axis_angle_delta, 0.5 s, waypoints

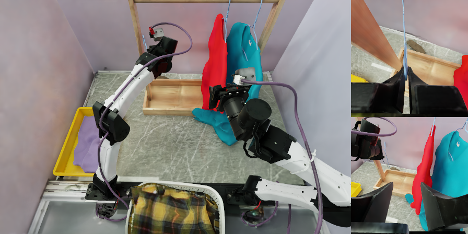R 245 -133 425, 97 23 7, 23 -97 0, 60. L 513 110 303, 86 30 -41, 32 -95 -2, 3. Camera -185 -11 884, 56 4 -83, 3 -100 -2

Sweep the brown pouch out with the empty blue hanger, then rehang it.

right position: 0.0 0.0 0.0; rotation: 0.82 -0.56 0.08 0.1; gripper: 6.2
left position: -0.8 -3.7 -1.9; rotation: 0.69 -0.67 0.27 3.1; gripper: 0.0
